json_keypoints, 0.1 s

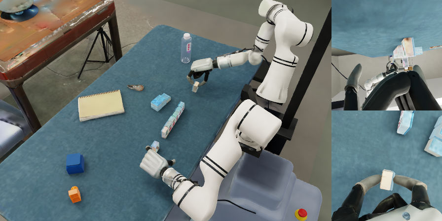R 360 -244 67, 0 36 -93, 96 27 11, 18, tips 19 102 114, 11 122 136, -7 84 84, -21 82 75, -38 86 70. L 297 194 62, 10 -91 -41, 99 5 12, 95, tips 27 70 141, 33 153 142, 37 80 84, 47 79 68, 61 80 57. Camera -64 765 1093, 34 -57 -75, -86 -50 -1
{"right": {"points": [359.6, -286.3, 179.5, 341.9, -248.8, 65.3, 377.9, -238.5, 69.3], "thumb": [19.0, 101.9, 113.8], "index": [11.1, 122.4, 135.9], "middle": [-6.6, 84.2, 84.5], "ring": [-21.2, 82.4, 74.8], "little": [-37.9, 86.0, 70.4]}, "left": {"points": [285.2, 303.1, 110.9, 353.8, 197.4, 68.5, 240.2, 191.2, 54.7], "thumb": [27.1, 69.7, 140.9], "index": [33.5, 152.9, 142.1], "middle": [37.2, 80.3, 83.5], "ring": [46.7, 79.1, 67.5], "little": [60.8, 79.8, 56.7]}}

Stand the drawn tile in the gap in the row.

{"right": {"points": [349.8, -239.7, 204.2, 352.3, -193.9, 92.8, 371.2, -188.9, 97.1], "index": [11.1, 122.3, 135.9]}, "left": {"points": [285.3, 302.9, 111.1, 357.0, 197.5, 69.0, 237.4, 191.0, 54.5], "thumb": [27.0, 70.2, 140.6], "index": [33.7, 152.3, 142.2]}}
